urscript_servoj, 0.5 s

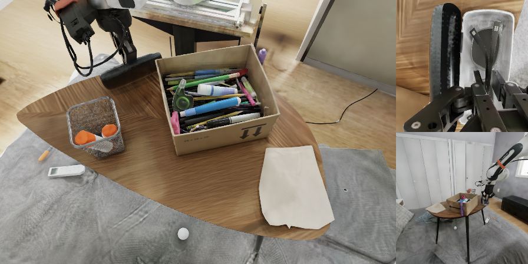R joints 17 6 -16 -132 9 144 -142, 559 18 34, 15 8 -99, -66 -73 -16, 19. Camera 941 319 552, -42 -12 -90, -28 96 0
servoj([0.2991, 0.0961, -0.2846, -2.2976, 0.1514, 2.5095, -2.4852])
rq_move(200)

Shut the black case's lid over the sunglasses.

servoj([0.3021, 0.0385, -0.2899, -2.2630, 0.1129, 2.4187, -2.4518])
rq_move(198)
